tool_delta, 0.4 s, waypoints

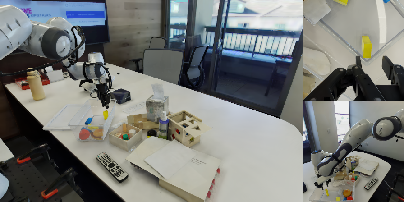R -305 551 1078, 5 100 1, -67 3 74, 39. Camera 649, 0 43 90, 100 1 0

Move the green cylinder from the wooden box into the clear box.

R516436442500502500499
